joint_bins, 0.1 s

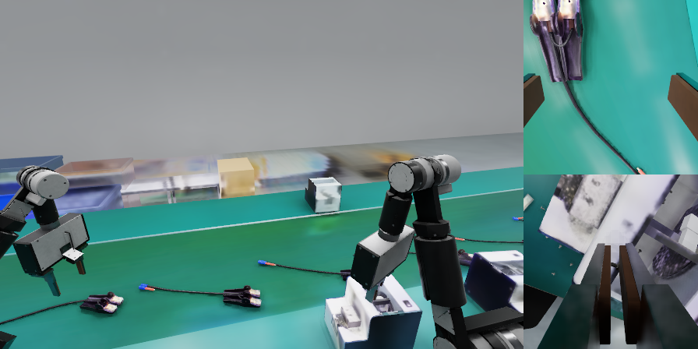R joints 163 -98 -98 -85 13 152 -15, 552 -237 180, 8 3 -100, 59 -81 2, 4. L joints -145 -71 115 -90 -44 132 68, 648 524 146, 0 0 -100, -99 17 0, 70. Torso joints 496. Base. Camera 117 -1 626, 94 1 -34, 0 -100 -2

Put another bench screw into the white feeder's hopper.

127 129 130 126 124 130 135 0 128 128 128 128 128 128 128 239 128 128 128 128
